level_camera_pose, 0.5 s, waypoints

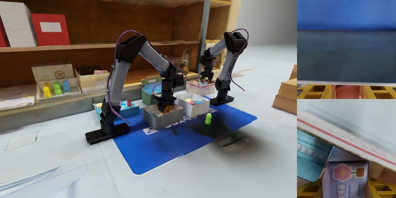R 475 379 1217, 7 99 12, 84 1 -54, 30. L 96 415 780, -1 100 -1, 83 2 56, 22. Camera 449, 0 39 92, 100 0 0
R619595554507599512584501446030 L524604445499600499583502556022

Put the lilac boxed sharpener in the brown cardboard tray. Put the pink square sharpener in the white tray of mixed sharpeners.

R619598552508599511584499446028 L525605445500600500583500556020
